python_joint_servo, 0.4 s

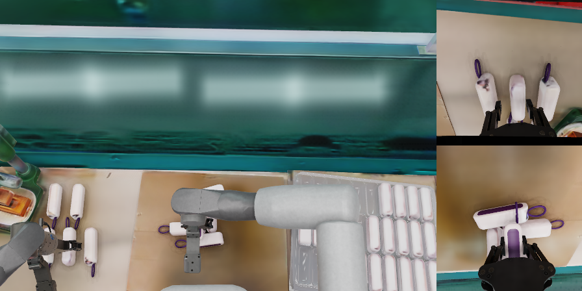R joints 96 2 -119 -86 -2 -7 60, 365 51 65, 9 0 -100, -3 100 0, 28. L joints -57 95 84 -112 55 -47 -35, 295 420 52, 14 -3 -99, -14 99 -5, 48. Camera 59 -4 1197, 45 0 -89, 2 -100 1
right.servo_j([1.670, 0.042, -2.070, -1.495, -0.039, -0.125, 1.047])
right.gripper.move(0.028)
left.servo_j([-0.996, 1.663, 1.461, -1.955, 0.967, -0.827, -0.615])
left.gripper.move(0.048)

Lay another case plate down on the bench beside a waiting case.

right.servo_j([1.682, 0.374, -1.970, -1.657, -0.096, -0.337, 0.728])
right.gripper.move(0.000)
left.servo_j([-1.087, 1.666, 1.390, -1.807, 0.861, -1.059, -0.173])
left.gripper.move(0.054)
